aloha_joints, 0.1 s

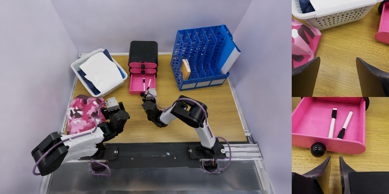R joints 58 123 50 56 50 14, 347 25 43, 97 12 -20, 13 -99 -1, 15. L joints -51 56 12 12 -63 -33, 248 230 103, 93 27 -24, 29 -96 4, 68. Camera -170 42 962, 49 0 -87, -1 -100 0
[-0.898, 0.983, 0.201, 0.209, -1.108, -0.568, 0.81, 1.015, 2.146, 0.868, 0.974, 0.865, 0.240, 0.18]

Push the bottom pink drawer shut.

[-0.898, 0.983, 0.201, 0.209, -1.108, -0.568, 0.81, 0.910, 2.192, 0.955, 0.943, 0.731, 0.188, 0.17]
